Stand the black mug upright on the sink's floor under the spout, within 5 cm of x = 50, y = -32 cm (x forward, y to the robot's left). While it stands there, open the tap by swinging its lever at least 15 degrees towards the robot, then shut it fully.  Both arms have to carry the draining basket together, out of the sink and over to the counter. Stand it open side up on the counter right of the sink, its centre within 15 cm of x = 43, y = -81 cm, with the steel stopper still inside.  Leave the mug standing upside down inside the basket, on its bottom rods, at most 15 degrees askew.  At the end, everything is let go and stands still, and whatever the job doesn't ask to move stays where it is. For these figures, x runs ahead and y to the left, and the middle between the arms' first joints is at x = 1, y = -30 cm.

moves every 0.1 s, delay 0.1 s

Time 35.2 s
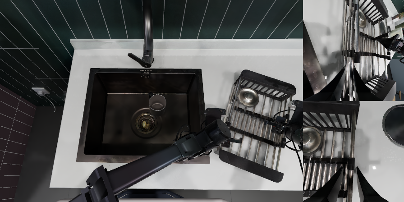C568 R618679297520585548591502458033 L566680282566567535575440473020

L500496501
L500496501
L501496501
L500496501
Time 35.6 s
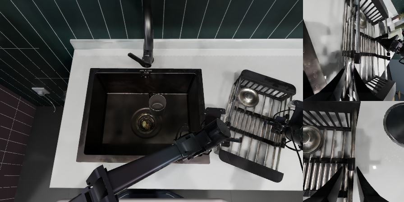C568 R618680298520586547591502458033 L566680282566566535575439474020

L500496501
L500497500
L500498500
hold
hold
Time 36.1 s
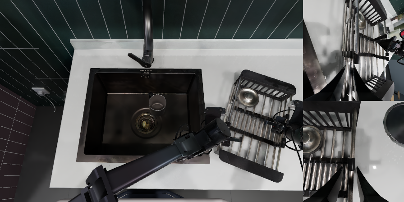C568 R618680298520586547591502458033 L566679282566566536575439474020

hold
R497488493 L491488495
R494476486 L482475491
R494467482 L475466492501501501507
R494468481 L471469493502503502507
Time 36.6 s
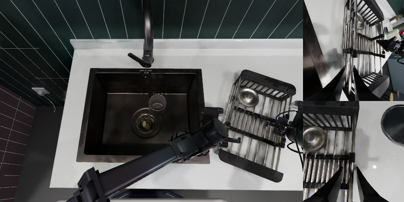C568 R617674295520586548591503458033 L562673280567565536574439474022

R493472481 L468492505504507507505
R492475482 L469508517506510510500
R494481486 L475515516505509510500
R492485490501498499500 L475515517506510510500
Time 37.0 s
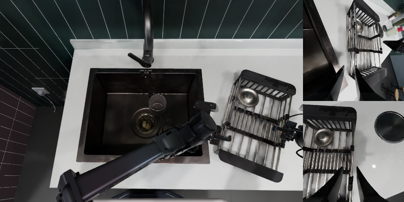C568 R614663288520586548591503458033 L551668284565568534576445465028

R490486492502497499500 L475513516507513509500
R490488494502497499500 L478512514506511508500
R489491496502496500507 L476513516506511509500
R488492498502495499507 L474513518506512510500
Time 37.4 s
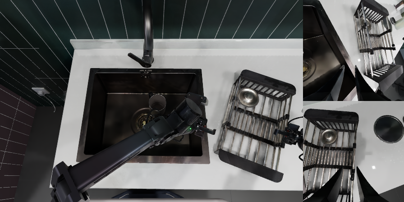C568 R611658286519584550592503460035 L541672291562571532576455453028

R489494499502495499505 L478512514505511508500
R488495499502495500505 L477513515506511508500
R487494498502495500505 L476516516506512509500
R488494499502495499500 L478515515505511509500
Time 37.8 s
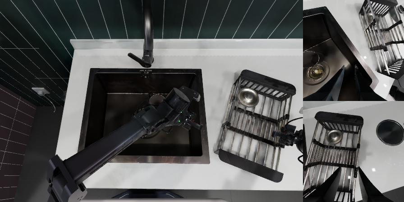C568 R607655285517582554594503465043 L531676299559575530573466440028

R489495499503495499500 L478520515505511509500
R489495499503495499500 L478526515505512509500
R489494499503495499500 L478528514505511509500
R493496500502497500500 L478532514504510508500
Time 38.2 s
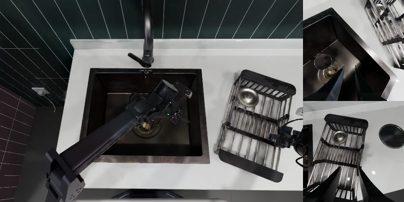C568 R603652285515580558596503471044 L521681306556578529568478430028

R497499500 L481534513504510508500
L482535514504510507500
L484537512504509507505
L486537511504508506505
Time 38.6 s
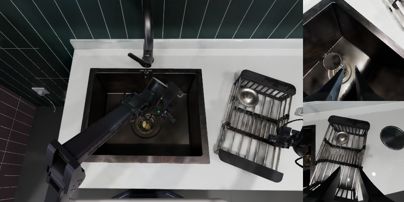C568 R602651285514580559596504473044 L513692312551581528561488422029

L488536509503508505500
L492526506502505503500
L493521505501504503500
L495520504501504503500
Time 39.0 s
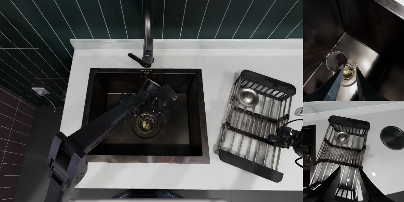C568 R602651285514580559596504473044 L508702316549582528556495418032

L494522503501504503500
L494519503501504502500
L495517502500503502500
L496515501500503502500
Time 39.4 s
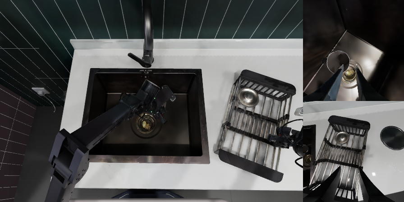C568 R602651285514580559596504473044 L505707319548583529553498416032

L497514499499503502500
L497514499499502502500
L496514500499502502500
L497513500
